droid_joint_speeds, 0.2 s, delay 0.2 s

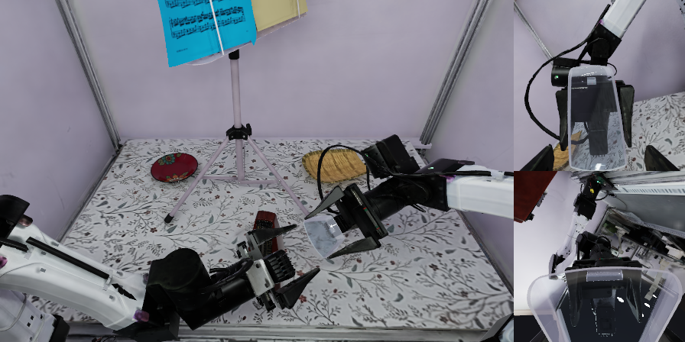R joints 36 82 57 -27 -77 100, 146 -90 237, -45 87 -19, -74 -48 -47, 69. L joints -84 93 39 63 -22 33, 103 -47 253, 45 -88 14, -73 -46 -51, 71. Camera -177 10 653, 76 3 -65, 3 -100 -1

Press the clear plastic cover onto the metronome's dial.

[0.00, 0.00, 0.00, 0.00, 0.00, 0.00, 0.28, 0.06, 0.15, 0.28, -0.12, 0.05, -0.07, 0.20]
